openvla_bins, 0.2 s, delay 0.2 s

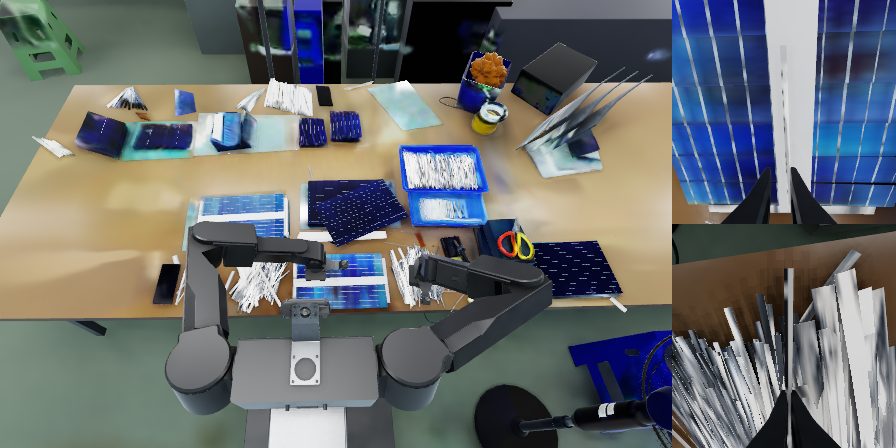R 293 214 1261, 0 53 85, -100 -7 5, 2. L -66 177 1245, 0 50 87, 0 87 -50, 12. Camera 1197, 1 -53 -85

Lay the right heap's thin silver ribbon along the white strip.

115 124 128 128 142 150 0 120 123 132 148 142 140 49
